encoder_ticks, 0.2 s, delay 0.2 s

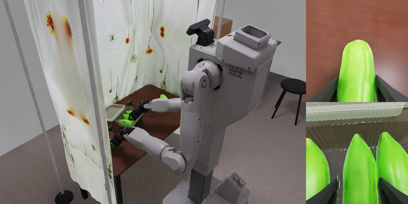R joints -14 1 39 76 -32 -40 -33, 607 110 45, 64 14 -75, 22 -98 0, 55. L joints -17 24 1 -100 39 34 -23, 499 399 44, 69 19 -69, 27 -96 1, 48. Torso joints -228. Base. Head 0 60. Camera -636 1219 1317, 56 -61 -56, -74 -68 0
1893,2055,2489,2910,1682,1592,1669,55,1852,2316,2056,906,2490,2433,1789,48,-228,0,0,2048,2048,2736

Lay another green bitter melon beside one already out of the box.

1862,2046,2521,2877,1630,1613,1649,56,1859,2327,2042,914,2502,2427,1784,30,-228,0,0,2048,2048,2736
